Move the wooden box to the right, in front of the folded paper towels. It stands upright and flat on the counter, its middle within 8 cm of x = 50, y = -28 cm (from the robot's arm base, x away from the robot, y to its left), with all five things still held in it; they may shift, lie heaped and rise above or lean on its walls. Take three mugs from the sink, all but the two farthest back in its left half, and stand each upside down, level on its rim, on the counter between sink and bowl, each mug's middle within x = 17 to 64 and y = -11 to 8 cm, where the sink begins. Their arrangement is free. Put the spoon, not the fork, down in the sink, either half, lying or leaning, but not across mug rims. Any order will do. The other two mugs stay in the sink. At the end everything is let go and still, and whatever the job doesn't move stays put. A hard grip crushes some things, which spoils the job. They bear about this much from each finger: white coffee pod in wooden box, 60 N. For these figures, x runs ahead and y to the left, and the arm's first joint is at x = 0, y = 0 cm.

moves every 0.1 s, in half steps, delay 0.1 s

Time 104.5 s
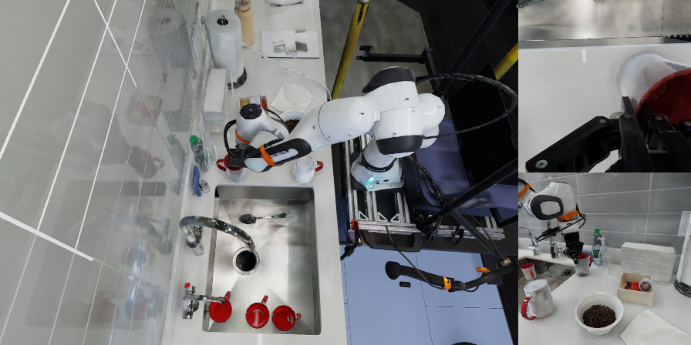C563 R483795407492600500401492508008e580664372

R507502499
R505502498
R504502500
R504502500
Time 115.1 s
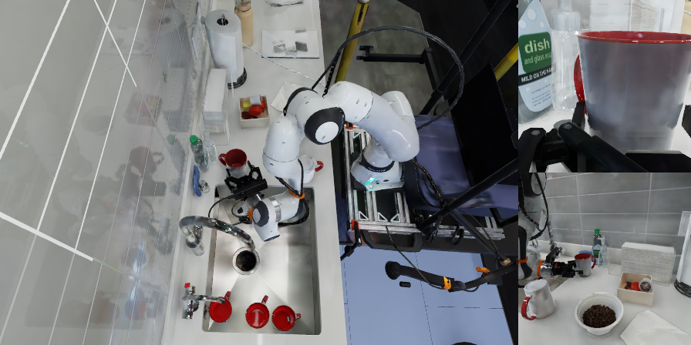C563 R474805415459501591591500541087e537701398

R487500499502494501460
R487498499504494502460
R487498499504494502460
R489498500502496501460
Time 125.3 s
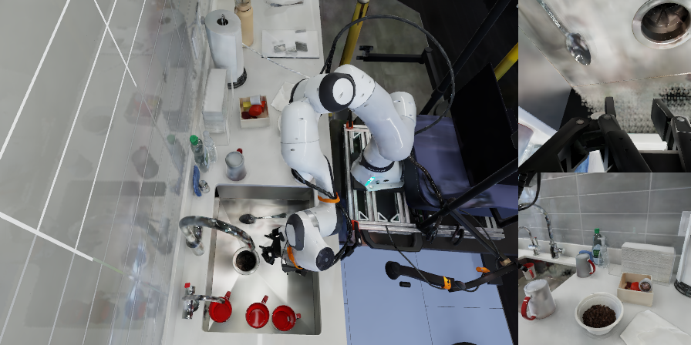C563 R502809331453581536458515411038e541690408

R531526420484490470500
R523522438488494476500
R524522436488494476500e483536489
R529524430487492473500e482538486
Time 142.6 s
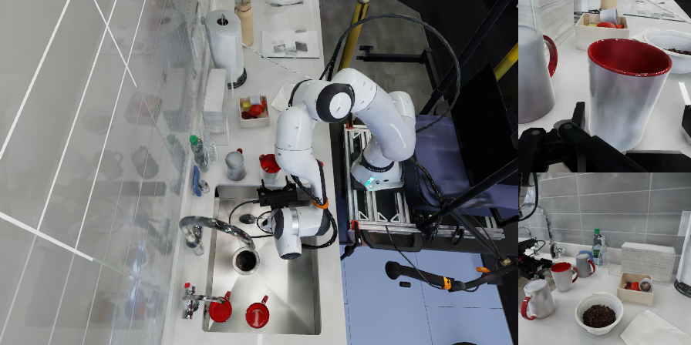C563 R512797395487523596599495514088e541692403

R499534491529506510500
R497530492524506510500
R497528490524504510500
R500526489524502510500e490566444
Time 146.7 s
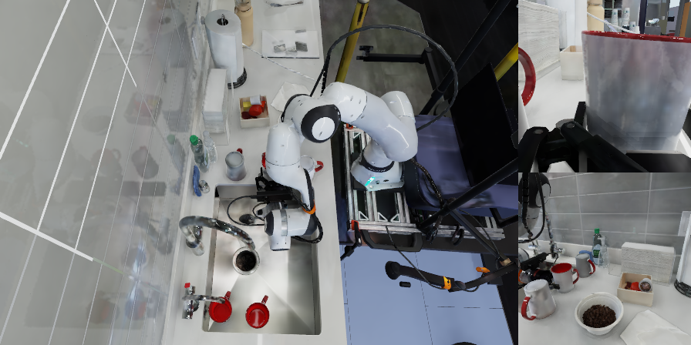C563 R511804412493499600600499507083e535705399

R488506497497494501460
R488506497497494501460
R488506497499496502460
R491506496
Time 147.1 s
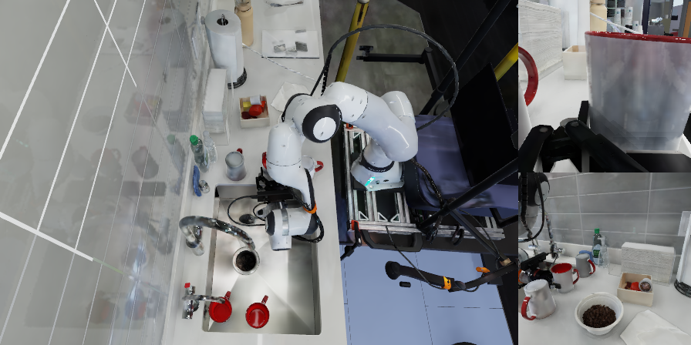C563 R510804412491499600600500509080e536704399

R494506498
R497506497
R498506499
R500482496498500504490
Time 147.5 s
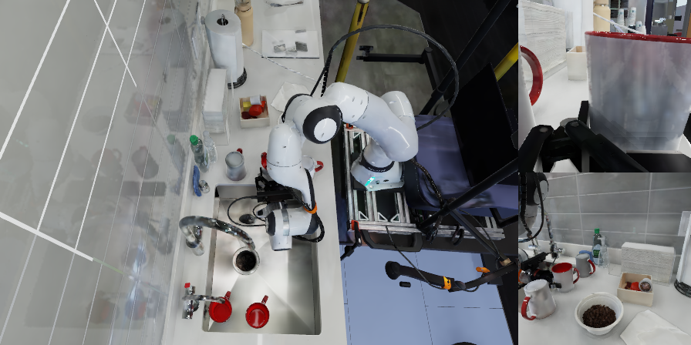C563 R510804412490499599599500510080e536703398

R500460494498500506490
R502436484497500518490
R507410477497500529490
R514392471497502538490
R522384472500504543490
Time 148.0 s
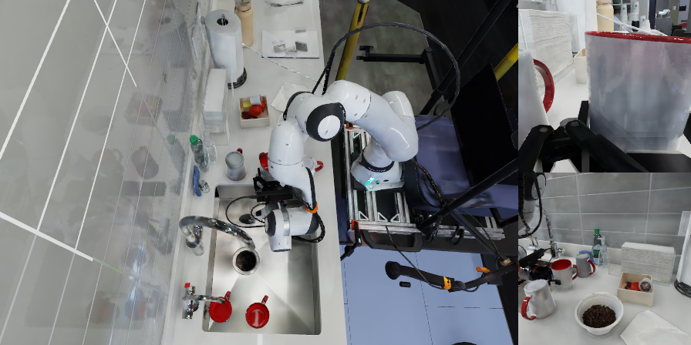C563 R507800409488502599599508512080e537700398

R526406485496506572490
R528428496495508602490
R528452505493508623490e527460476
R527466507491508633490e525468471
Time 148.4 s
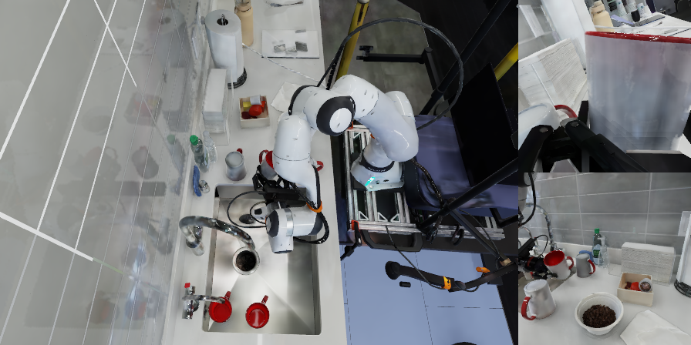C563 R507790405487503599589545510080e541692396

R526470506492508637490
R524468505493508640490
R524468505492510641490
R524468505490510641490
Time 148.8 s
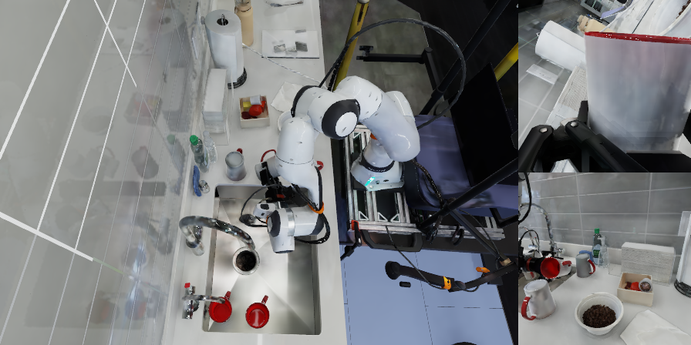C563 R507791405487502599539592503080e543690393

R524468505490510641490
R522468505490508641490e527472470
R522468505491508639490e528472468
R524468505491508639490
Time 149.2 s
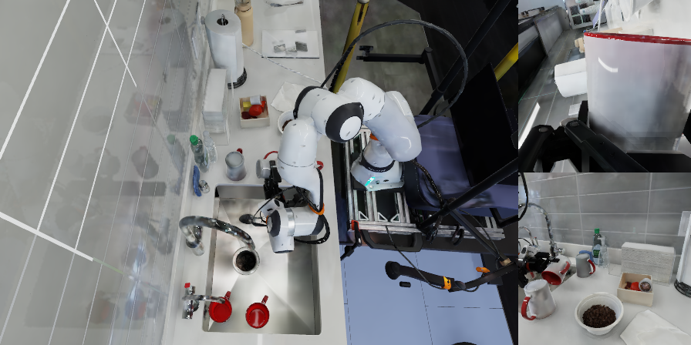C563 R507791405488503599469595494080e545688390

R524468504491508639490
R526470504491508639490
R526472506489510638490
R527472507489510638490
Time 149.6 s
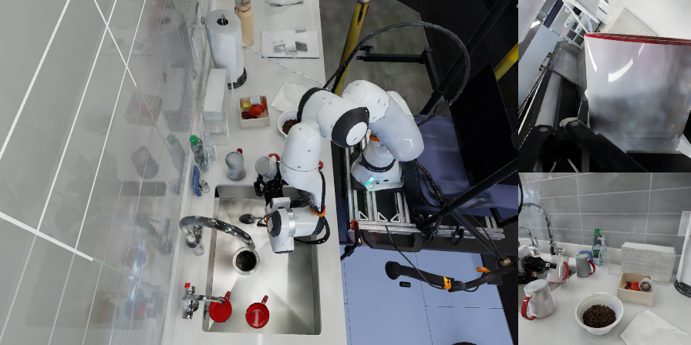C563 R506790405487503599414549488080e548686385

R524488525495510597490e589466377
R521496534500508563490e584476379
R518496535504504538490e567488404
R521496534506504522490
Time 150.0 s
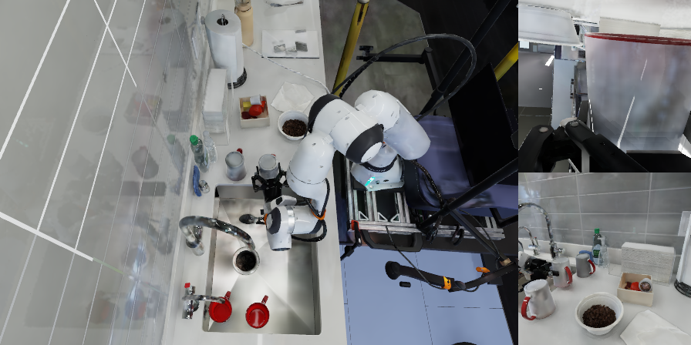C563 R506793408488504599401507488080e554684374

R527504530506506511490
R530510527506510507490
R528514522507510503490
R529510514509510504490
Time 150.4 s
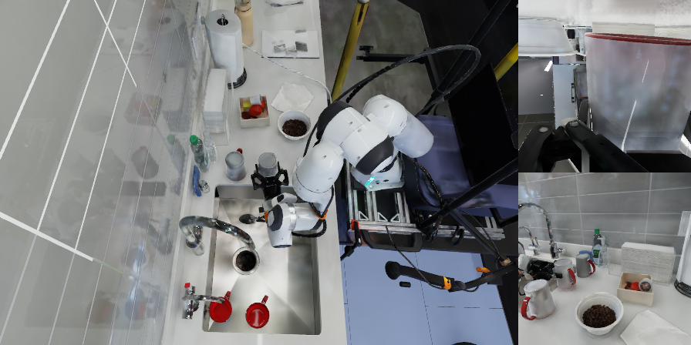C563 R505795411487504599401501487080e559684367

R529512510510508502490e505526466
R527510507510508502490
R526506504510508502490
R524506505510510502490
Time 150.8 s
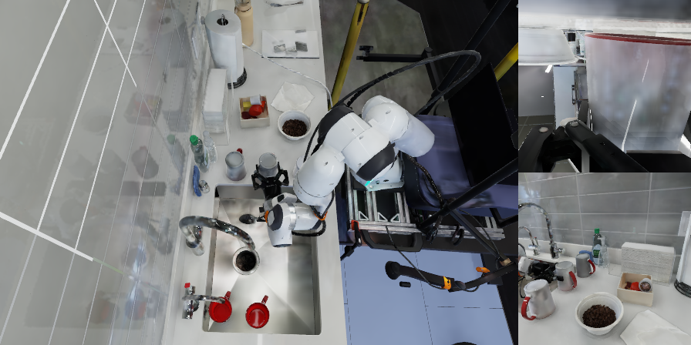C563 R506798412486505599401501486080e560686364

R523506507510510502490e510528465
R520502508509510504490e509526467
R521500506510510502490
R523500503509508499490
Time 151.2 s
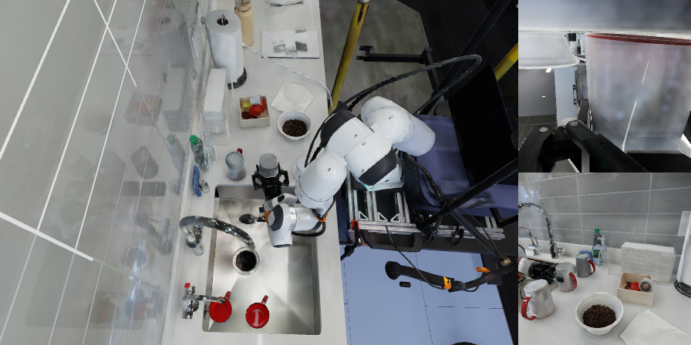C563 R506799412487504599401500487080e561687361

R522502505509510499490
R521502506509510499490
R523502507507510499490
R519502506507508499490
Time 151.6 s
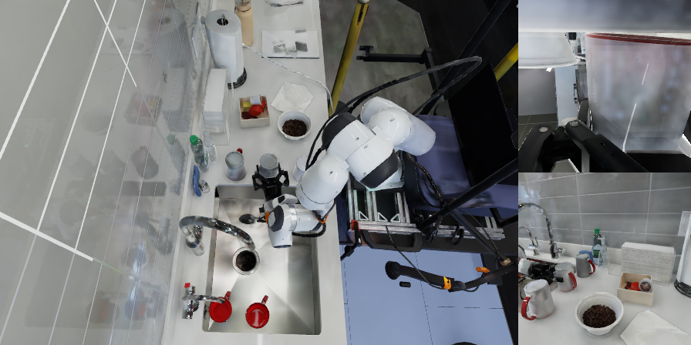C563 R506799412487503599401499488080e562688360

R516502504507506499490
R510502502505504498490
R505502498
R503502497
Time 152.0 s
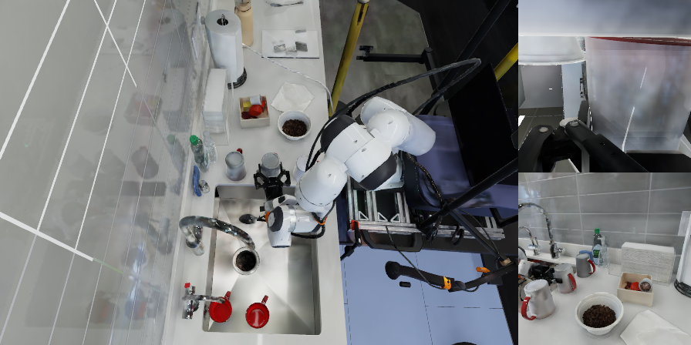C563 R508799413491500600400500491080e562690359

R502504496
R502504496
R502504496
R501504498
hold
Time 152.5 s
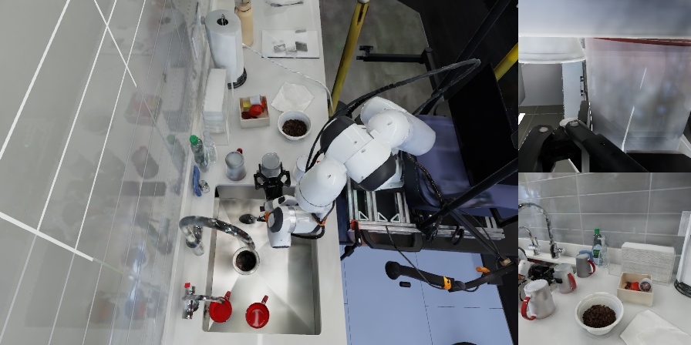C563 R508799413491499600400500491080e561690359

hold
hold
R500502500497500501514
R500502500497500501508
R500502500497500501508
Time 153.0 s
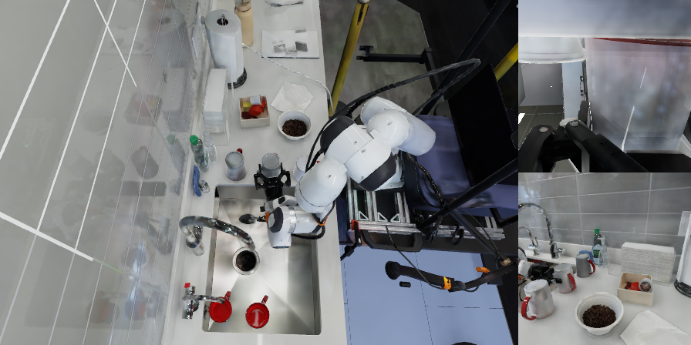C563 R509799412491499600400501491082e561690358

hold
R498496504
R498496506
R498496506
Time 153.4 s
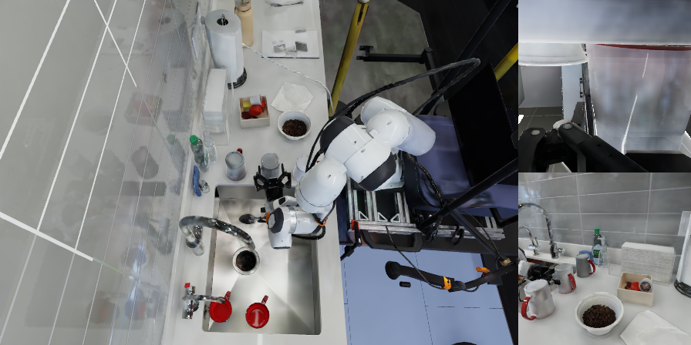C563 R509800412491500600400501491088e561690359

R497496503
R497496501
R498496499
R498496499
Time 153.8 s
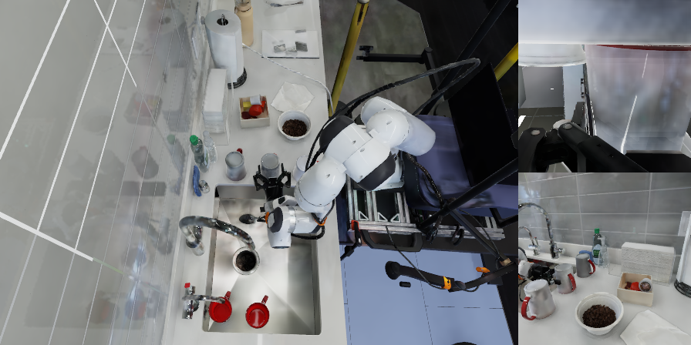C563 R509800412491500600400500491088e561690359

R501490481
R503486460
R506476433
R511464414e548494461
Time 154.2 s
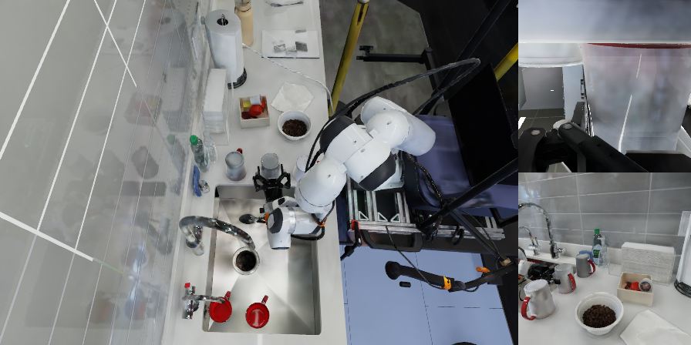C563 R508799410491501600400499491088e562690358

R513464421e552494458
R511442425504498495500
R508424432505500493500
R506404448505502493500
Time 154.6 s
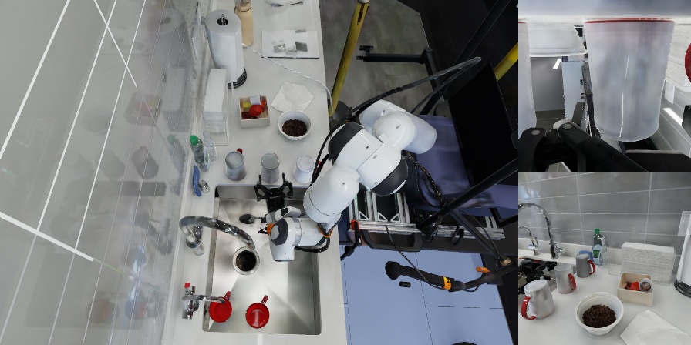C563 R509795398489502599401497490088e568689354

R503392460502504494500e553444509
R504416480502504494500e543454507
R506444492502502494500
R511470500503502493500
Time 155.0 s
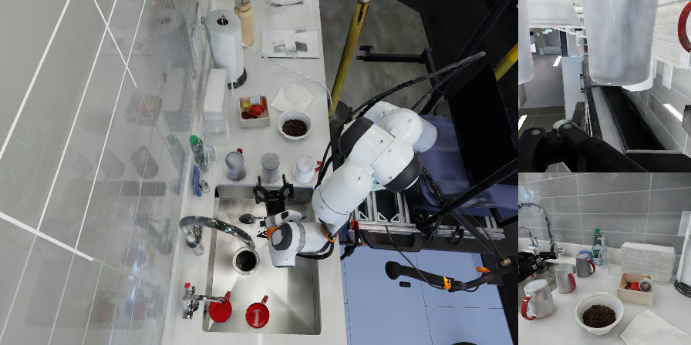C563 R508783392490502599401497490088e573683354

R515486506505502493500
R515490506505502493500
R513488505505500493500
R510490502504500495500
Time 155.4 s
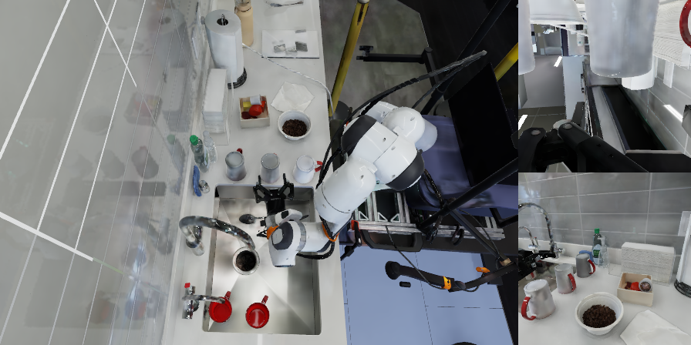C563 R509782392490501600400498490088e574682354

R507492499
R503494497
R501496498
hold
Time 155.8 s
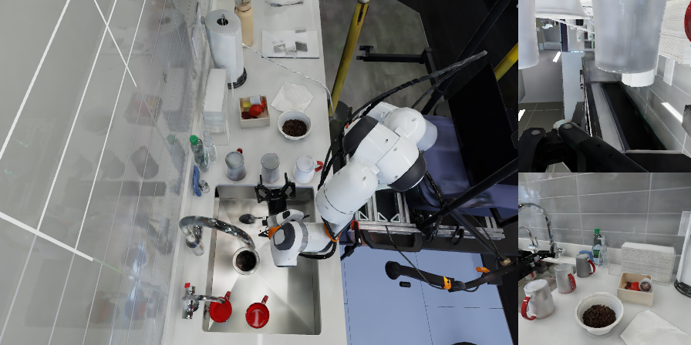C563 R510781392490500600400500490088e575682354

hold
hold
hold
hold
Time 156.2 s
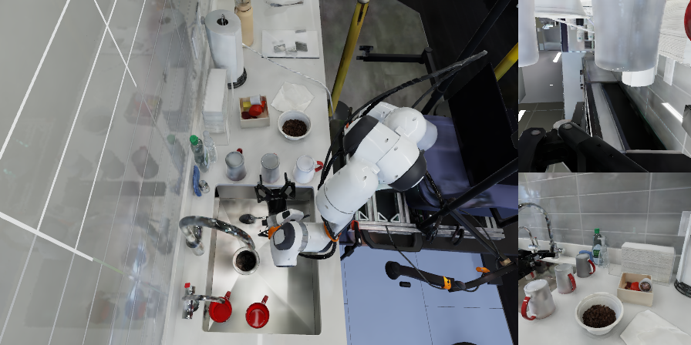C563 R510780392490500600400500490088e575682354

hold
hold
hold
hold
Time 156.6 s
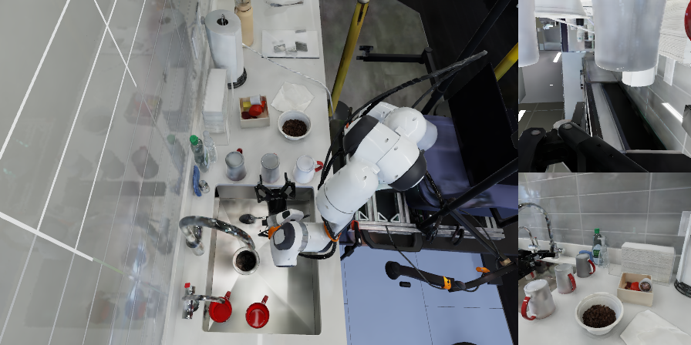C563 R510780392490500600400500490088e575682354

hold
hold
hold
hold
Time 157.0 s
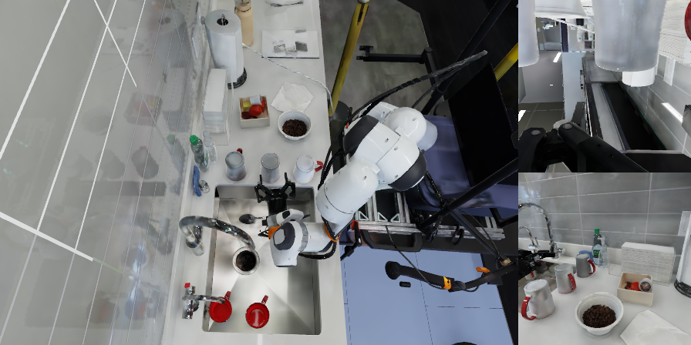C563 R510780392490500600400500490088e575682354

hold
hold
hold
hold
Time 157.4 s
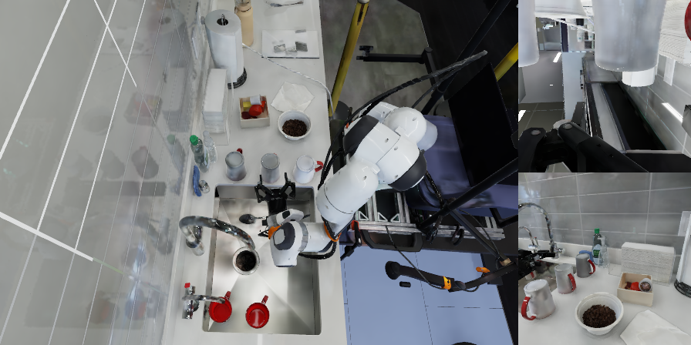C563 R510780392490500600400500490088e575682354

done
